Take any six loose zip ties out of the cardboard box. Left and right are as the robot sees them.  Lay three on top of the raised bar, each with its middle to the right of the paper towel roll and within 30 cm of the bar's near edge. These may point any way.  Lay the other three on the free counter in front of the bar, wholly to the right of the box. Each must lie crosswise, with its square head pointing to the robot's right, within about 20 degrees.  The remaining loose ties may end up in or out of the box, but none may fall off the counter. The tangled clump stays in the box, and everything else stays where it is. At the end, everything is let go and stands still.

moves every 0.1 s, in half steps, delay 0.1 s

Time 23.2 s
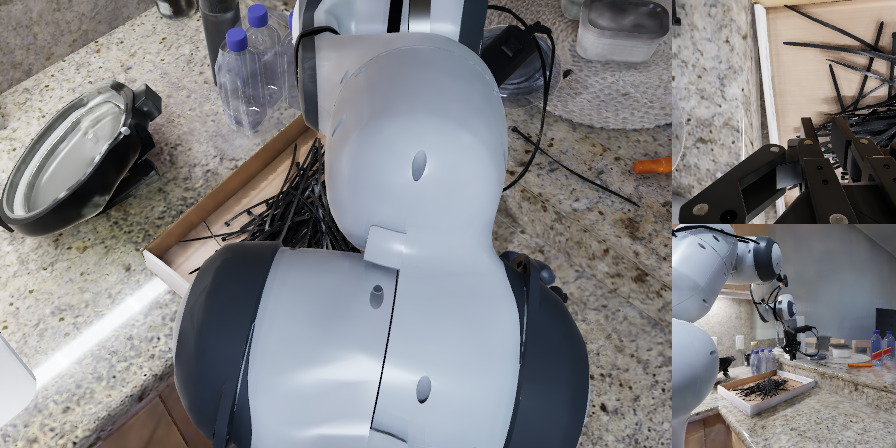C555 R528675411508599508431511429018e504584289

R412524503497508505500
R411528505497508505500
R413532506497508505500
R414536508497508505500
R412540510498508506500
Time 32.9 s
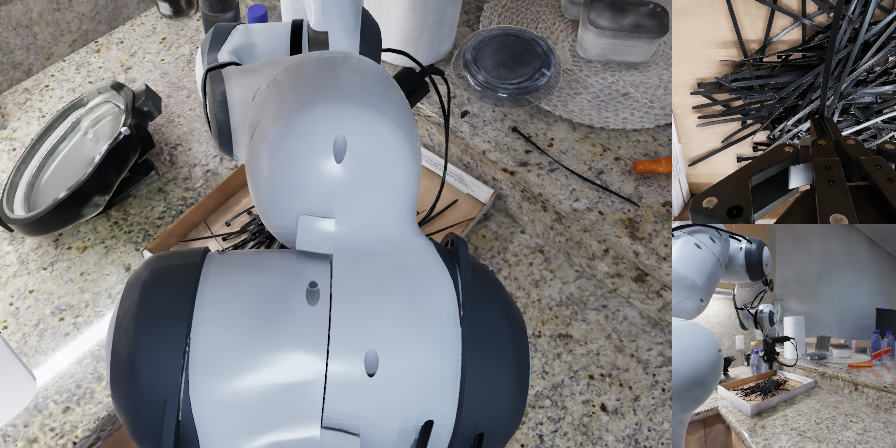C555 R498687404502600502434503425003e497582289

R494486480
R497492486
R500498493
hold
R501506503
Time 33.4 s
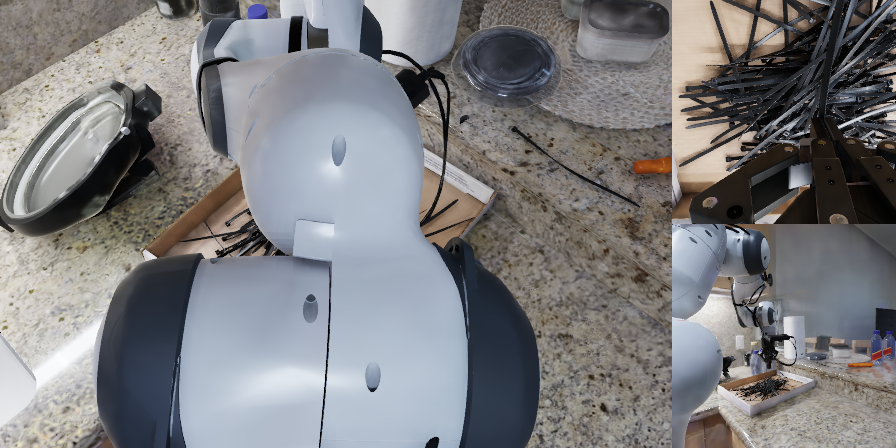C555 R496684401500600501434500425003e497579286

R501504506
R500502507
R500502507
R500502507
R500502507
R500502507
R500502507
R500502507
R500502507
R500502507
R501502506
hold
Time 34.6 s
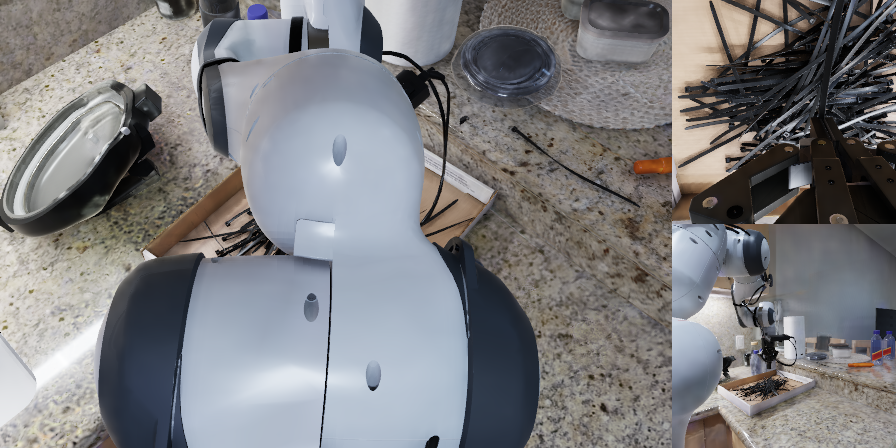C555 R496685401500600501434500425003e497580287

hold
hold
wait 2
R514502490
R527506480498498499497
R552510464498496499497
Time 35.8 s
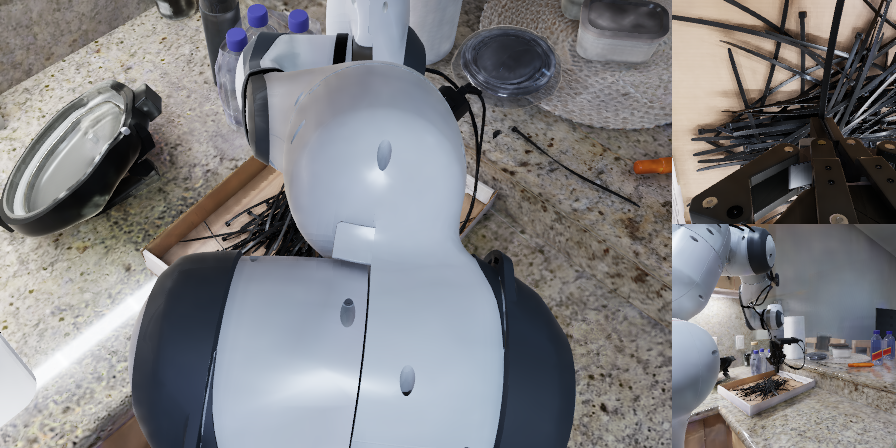C555 R510689395500600498436498423003e501579285

R573504431506494499497
R571506431506496499497
R573506431506496499497
R572506432506496499497
R572506432507494497497
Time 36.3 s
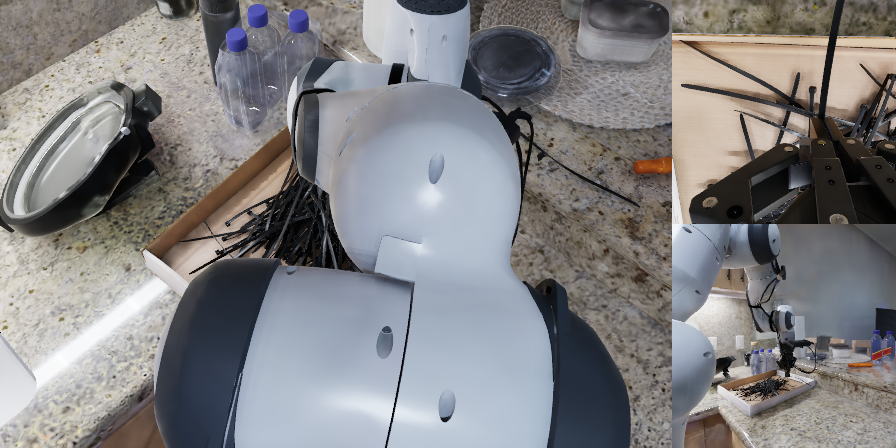C555 R524692386500600497439497421003e505576281

R571506434507494497497
R570508433507494497497
R570508433506496499497
R566516435506496499497
R565524437506496499497
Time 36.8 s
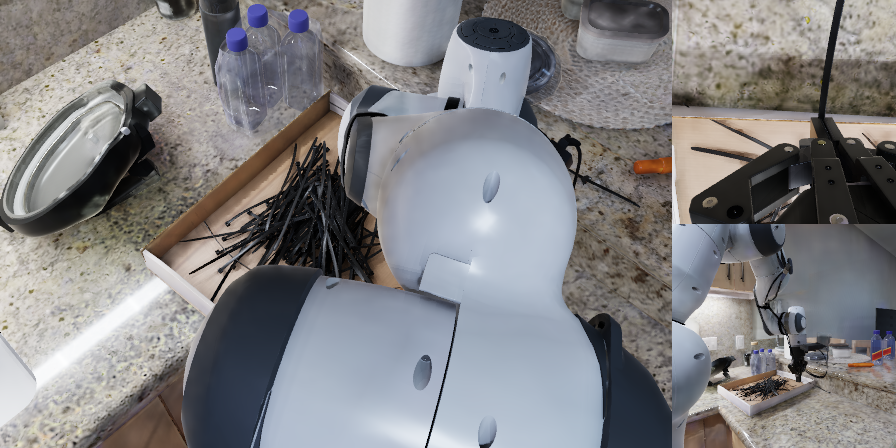C555 R539695377500600496442497418003e509574277

R551536447507496497497
R537542457507498497497
R523544467507498497497
R511532479507498497497
R507532485506498499497
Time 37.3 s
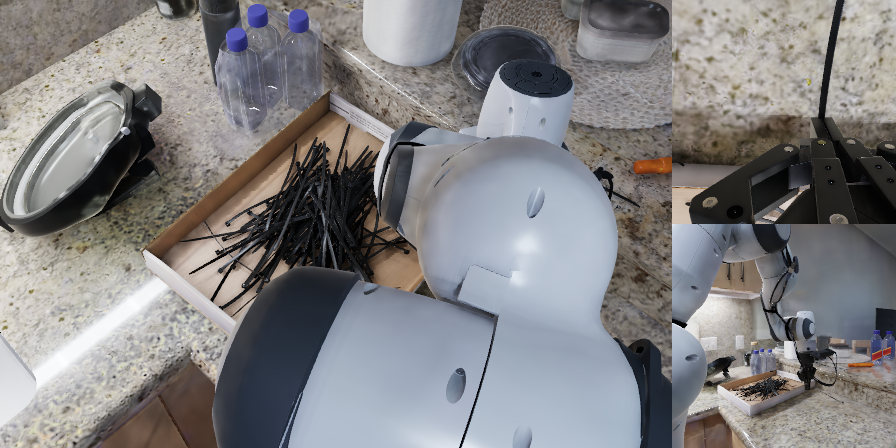C555 R548702369501600496444497417003e512574276

R507530490506500499497
R508528491507500497497
R507528493507500497497
R507526493507500497497
R507524493507500497497
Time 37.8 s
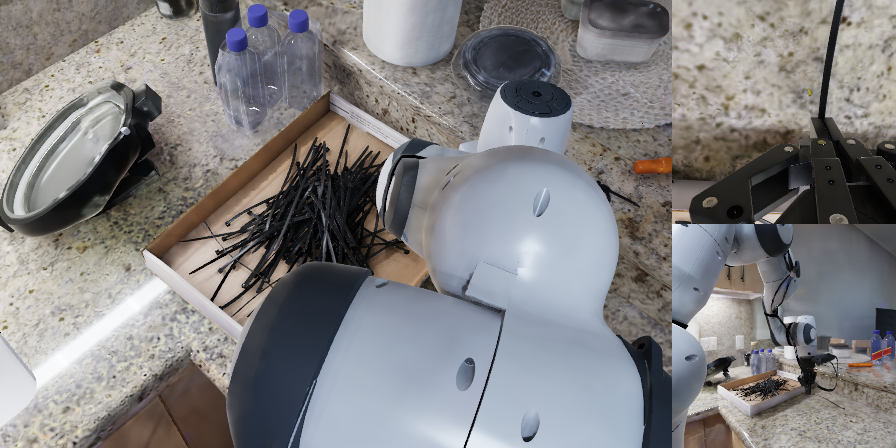C555 R548707369500600497444497417003e513576277

R507522493507500497497
R507522493507500497497
R505516492505500496515
R504510493505500496515
R504506493505500496512
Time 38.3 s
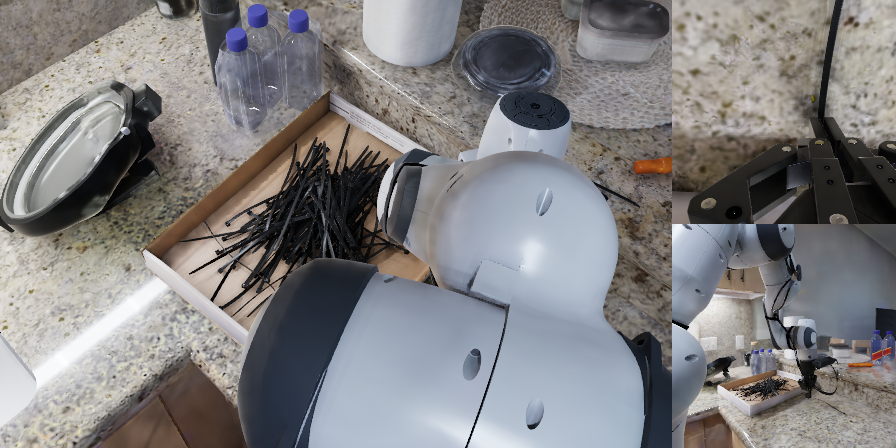C555 R549710369500600497444497417010e514577279

R506502494505500496500
R506502494505500496500
R506502494505500496500
R504502493
R501500491
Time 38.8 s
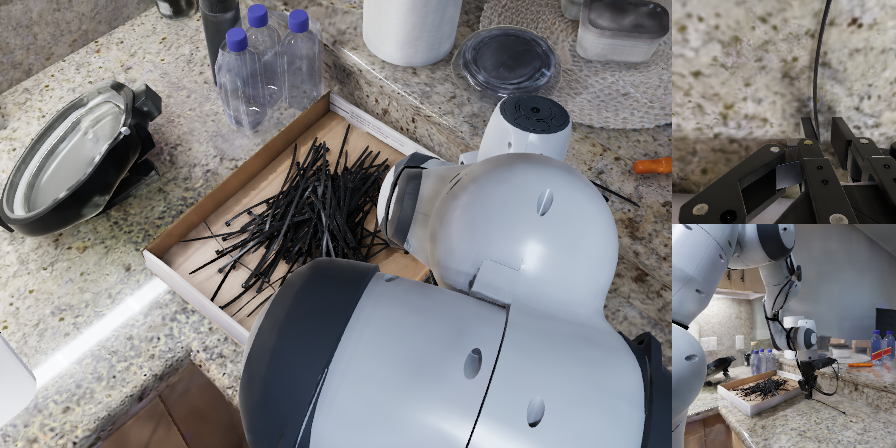C555 R549711369500600498444499417018e514577279

R500496493
R499494494
R500492496
R500492496
R499494497
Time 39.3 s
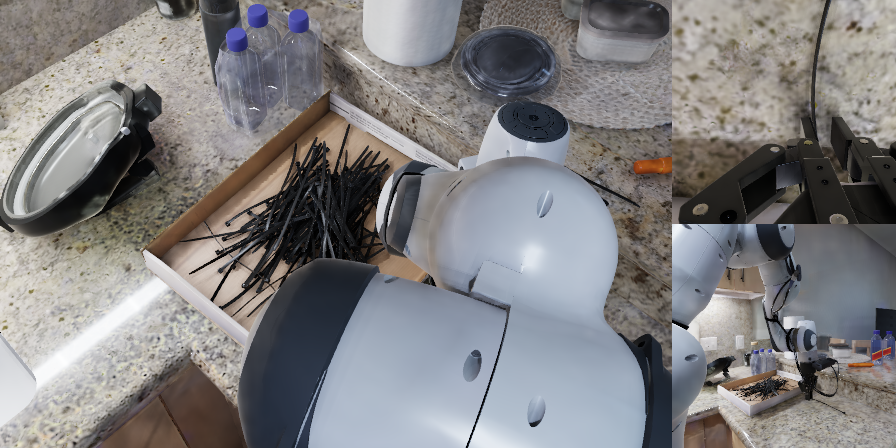C555 R549711368501600499444500417018e514577278

R499496497
hold
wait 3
R499484502
R499466502
R489430502500502500500
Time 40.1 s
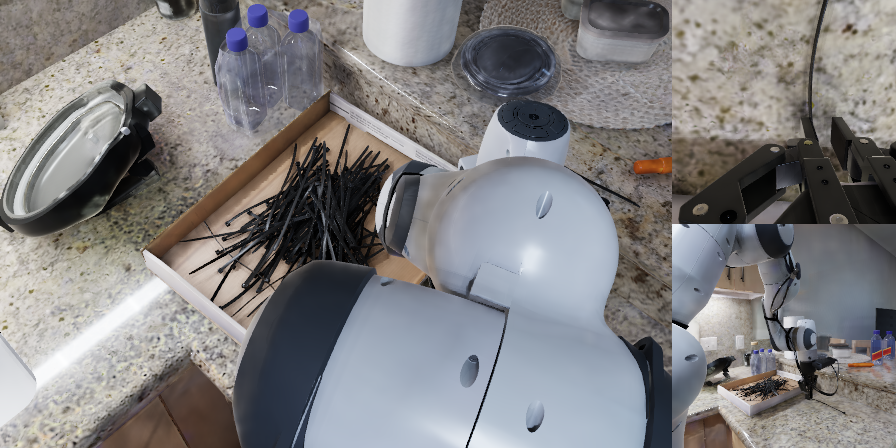C555 R549710368502600500444501417018e513575277

R476400501501504503500
R458392499500506504500
R442396498498506506500
R421422497501514510500
R407448497504520512500
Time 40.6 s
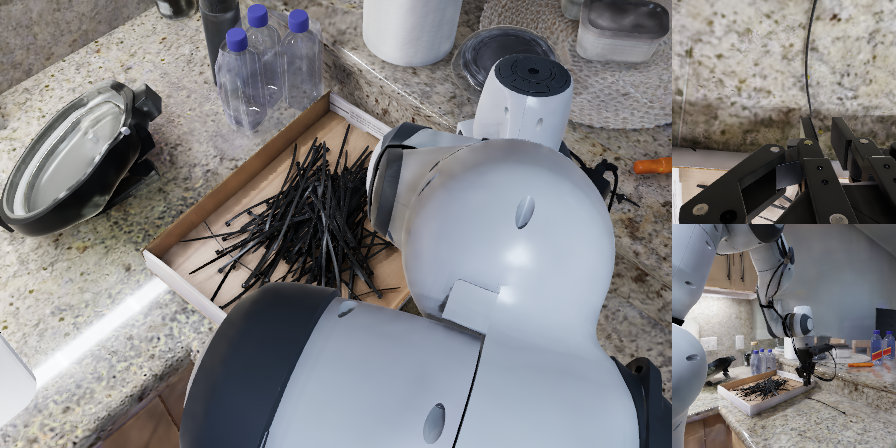C555 R546694370503600501443503418018e509570271

R398474499505524515500
R396492499505526515500
R396500502506526516500
R399506506509526515500
R402514508510528514500
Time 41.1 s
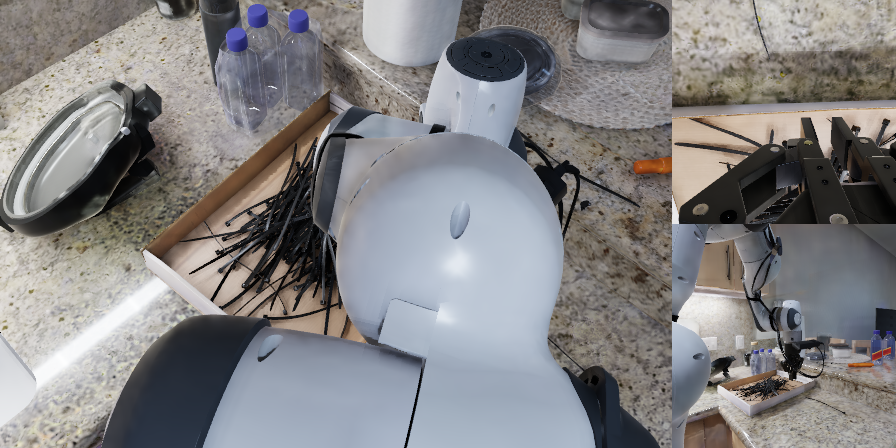C555 R529689370498600504432501426018e503566267

R411518509511528512500
R432516509510522511500
R448522507506516509500
R462524507505512508500
R468528508505510508500
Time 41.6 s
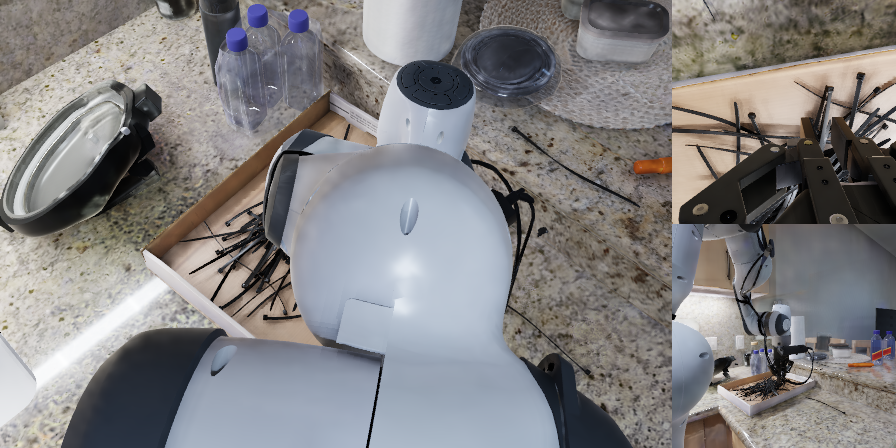C555 R516693371494599509424501435018e500565267

R469528511505508508500
R472528513503506507500
R476528515503504507500
R479528517503504507500
R482528517504504505500
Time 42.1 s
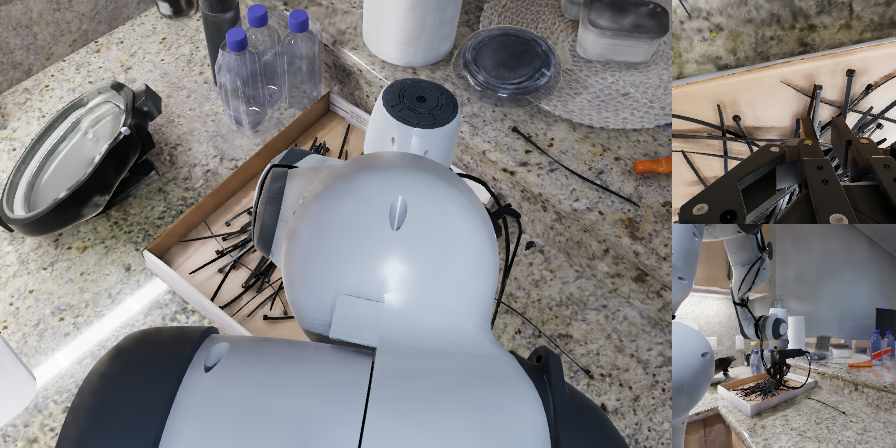C555 R513697370494599510422501437018e500565267

R484528518503504507500
R485526516501504506500
R486520517501504506500
R488516518502504504500
R488512518
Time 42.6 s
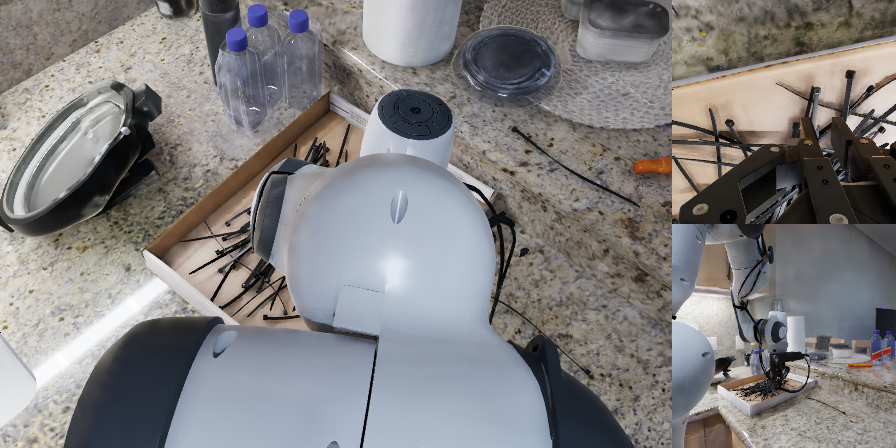C555 R512700370494599510422501438018e500566269

R491510518
R492510516
R493510515
R493510515
R494506513
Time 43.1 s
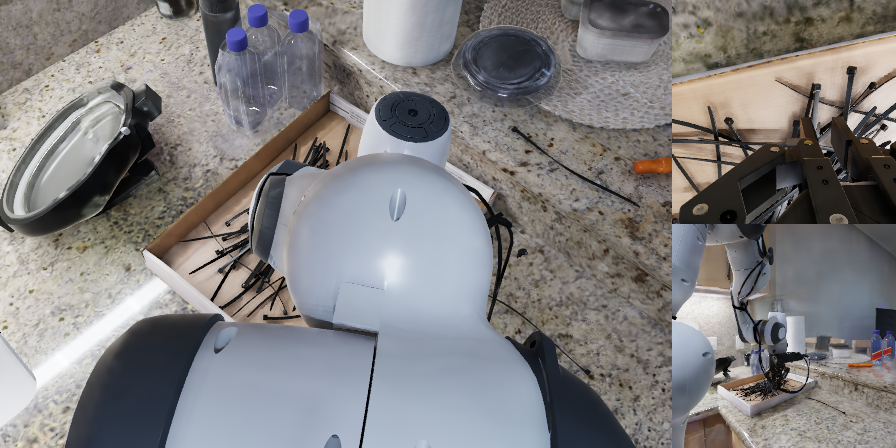C555 R511701370493599511421502439018e500567269

R495502511
R498498511
R500498507
R501498503
hold
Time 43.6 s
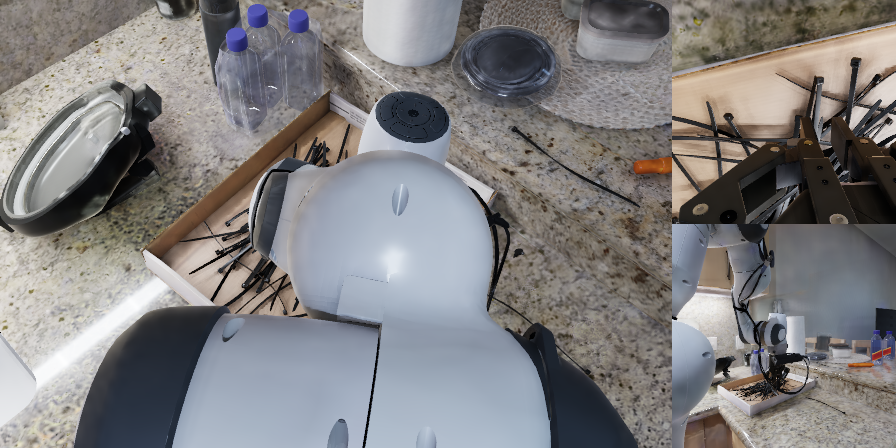C555 R511701372492599512420501439018e501567271

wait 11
R504508491499502502500
R510518485499504502500
R512526482500506500500
R510532480500506500500
R506534487
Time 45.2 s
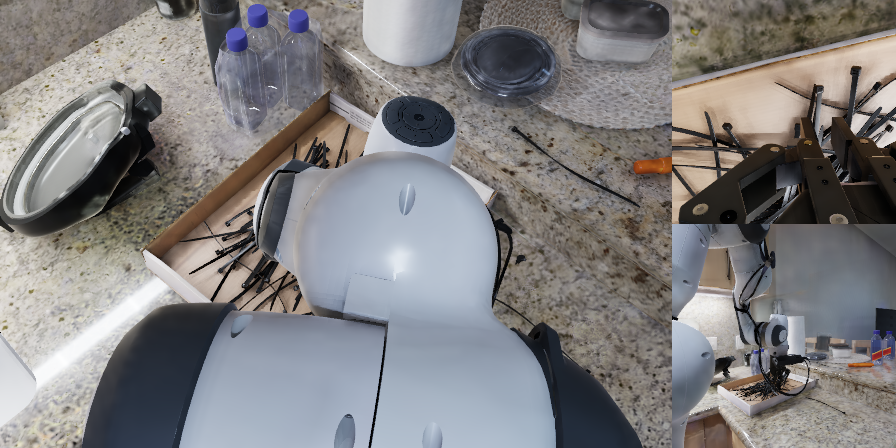C555 R512704370491599510420499440018e502568272

R505532496
R504528500506504499500
R505524503506504499500
R505516503507502497500
R505510503507502497500
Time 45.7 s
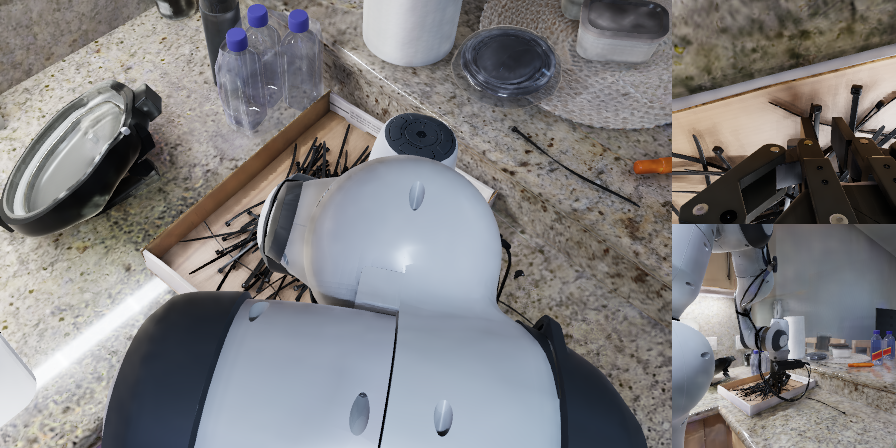C555 R512708369491599509419498441018e503569273

R505504503505502496500
R505502503505502496500
R505502503505502496500
R505502503505502496500
R504502500504502498482
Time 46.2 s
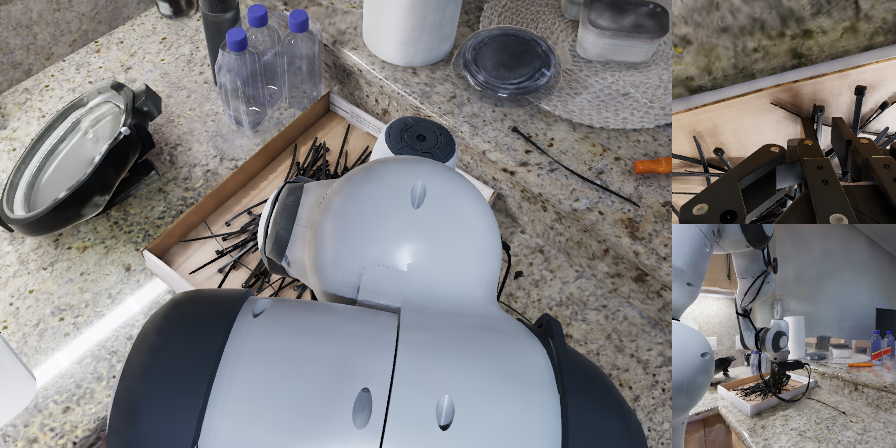C555 R512709369491599510419499441018e503570274

R504504498502502497482
R501502498501502498487
hold
R499502497
hold
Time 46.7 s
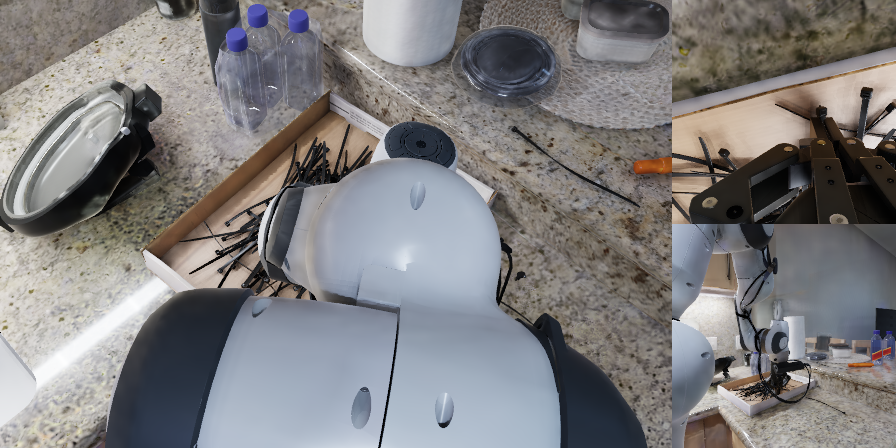C555 R513709370492599512419500442004e503570274

R499488497
R499474497
R499454497
R499436497
R505416489
R510404480
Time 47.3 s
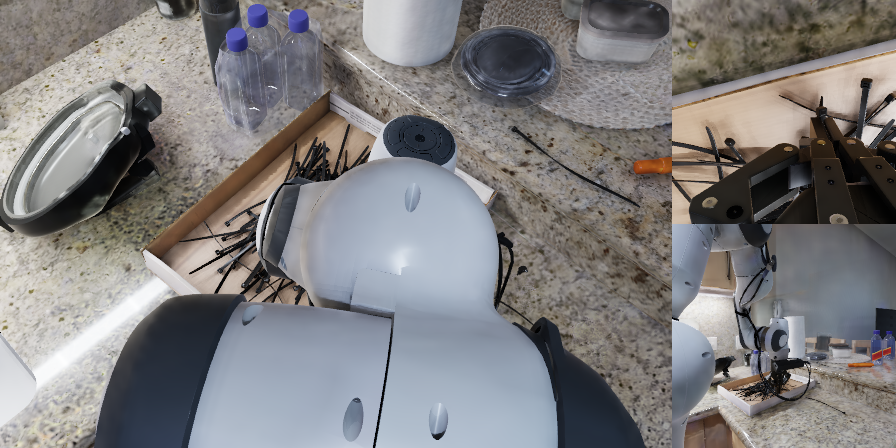C555 R513705371493599513418502442004e502568272

R525406469496490502497
R540414459496484502497
R545434456496480502497
R543452456495482504497
R529466462497484505497
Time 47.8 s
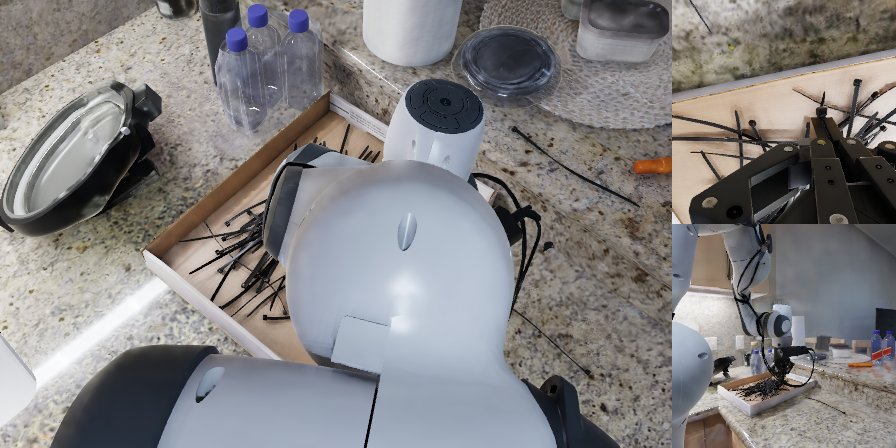C555 R520692367494599512422503437004e500563263

R521474468497486505497
R513476473497488505497
R507478478497490505497
R506478480498492506497
R506476480498492506497
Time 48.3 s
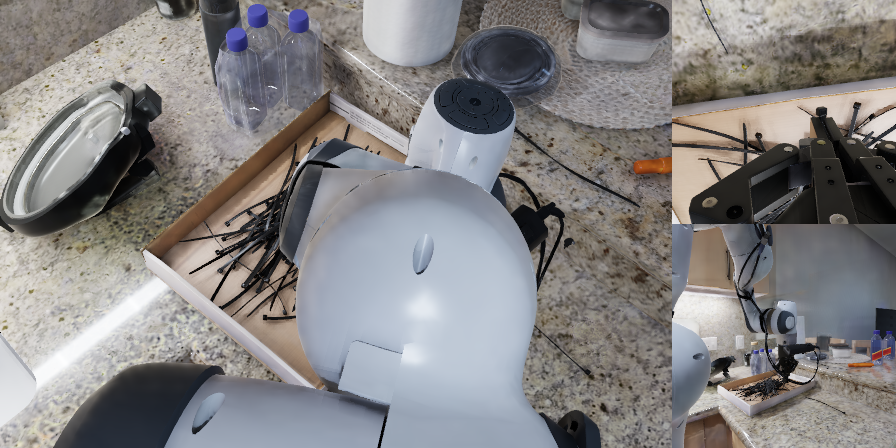C555 R523690364494599512425503433004e500562261

R509476479498490506497
R511474479497490505497
R507476481497492505497
R503480485498494506497
R499482487498496506497
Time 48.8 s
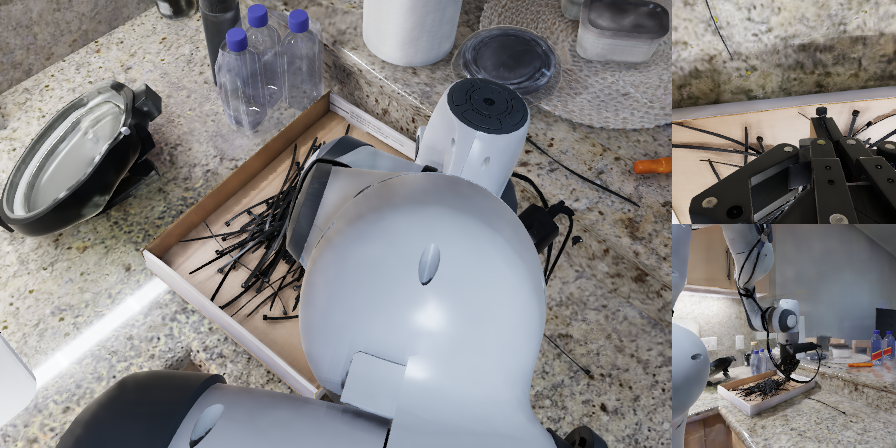C555 R525689363493599511427503431004e500562259

R496484488498496506497
R496484488498496506497
R496484488498496506497
R498484489
R497488493
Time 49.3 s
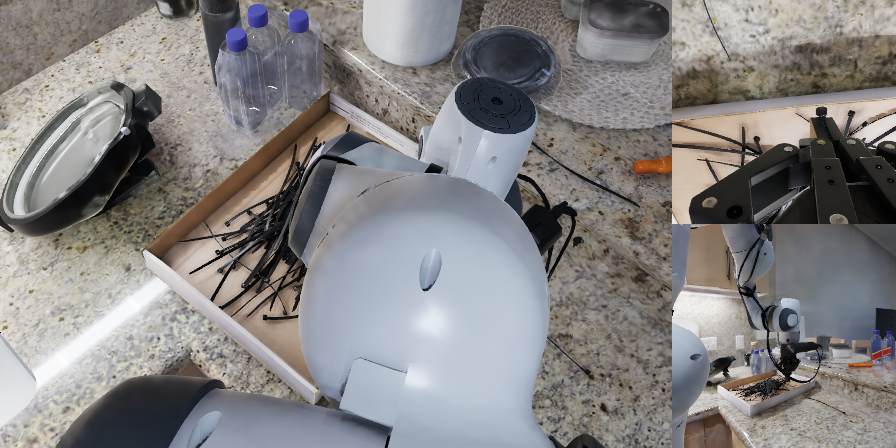C555 R525688362491599511428501430004e500561259

R497494498
R496500500
R497504501
R499504502
hold
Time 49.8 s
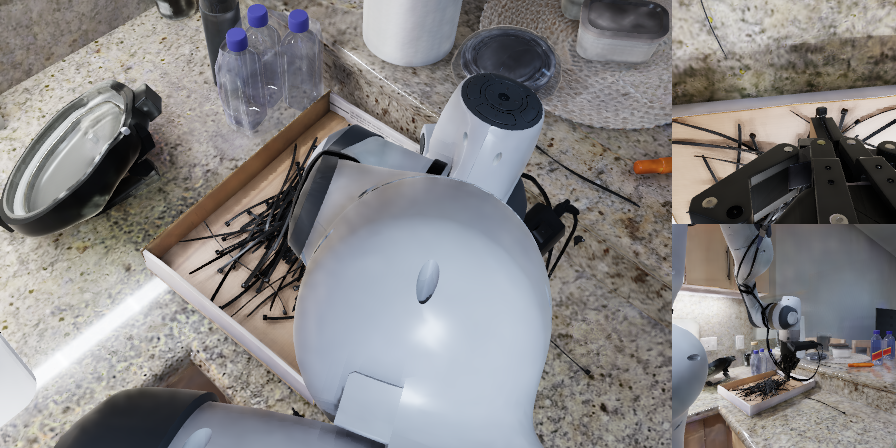C555 R525686361490599510429500430004e499561257

R502502504
R502502504
R502502504
hold
hold
R501502503
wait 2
R501502503
R501502503
R501502503
hold
R516504494498498499497
R530508486
R552512472498494496497
R569514459496492495497
R579516448494492494497
R581518445493490493497
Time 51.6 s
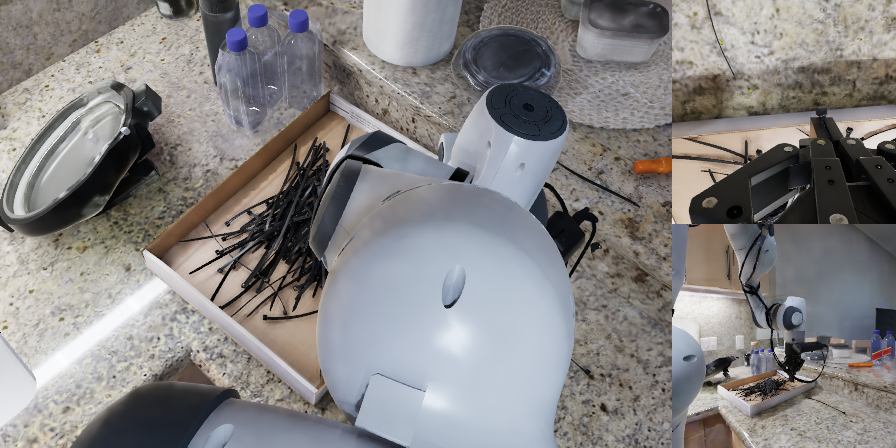C555 R532688358490599510430500429004e501561257

R582518443493490493497
R580518442493488493497
R580516442493488493497
R578516441493488493497
R577516443491488492497
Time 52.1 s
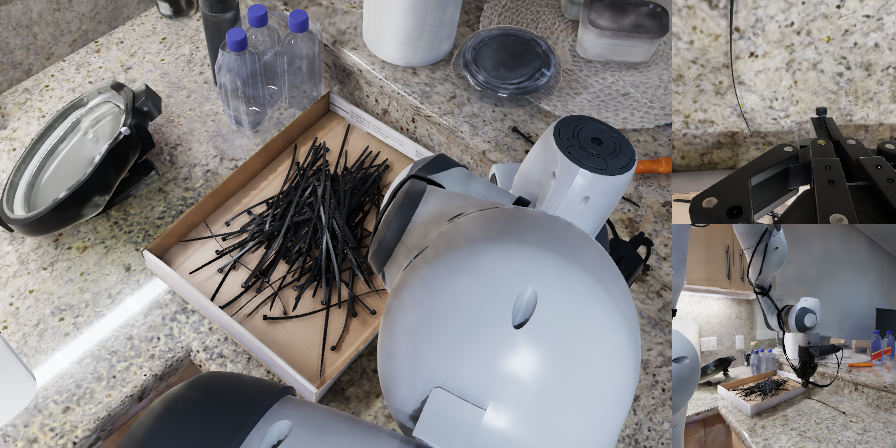C555 R546691349493599507433500426004e504561256

R577516443491488492497
R577518443491488492497
R579518444492488495497
R578526446492488495497
R576534449493488493497
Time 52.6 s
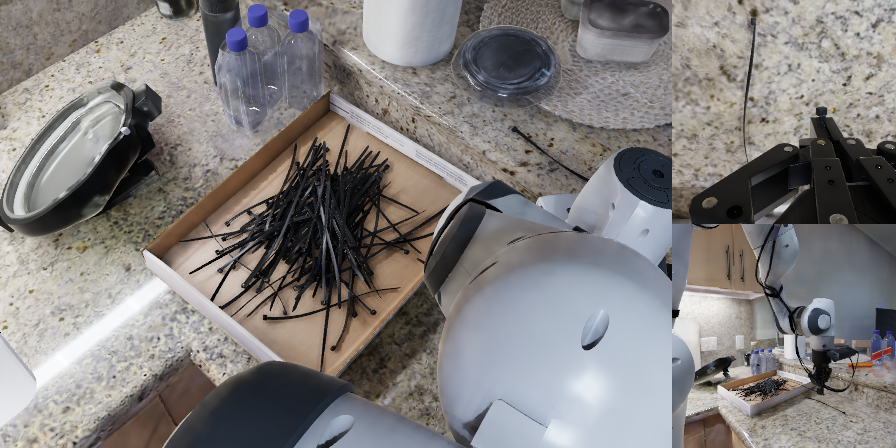C555 R560694339495600504437500423004e508562256

R564548460493490493497
R551554473494492494497
R540554486497494493497
R529538495499494494497
R524532499499496494497
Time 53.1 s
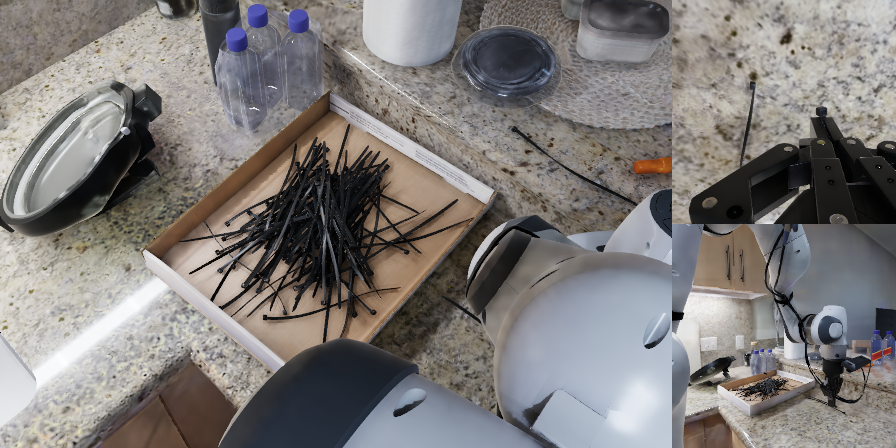C555 R569702332496600500439498421004e512564258

R522526500499496494497
R521524501499496494497
R521524501499496494497
R521522501499496494497
R521522501499496494497
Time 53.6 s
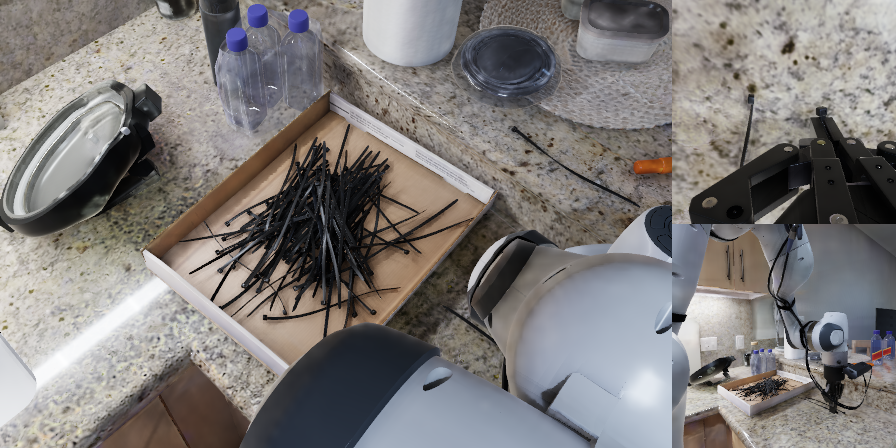C555 R570707332496600500439498421004e515566261

R521522501500496496497
R519522503500496496497
R519516503500496496517
R517510504500496496517
R516504505500496496514
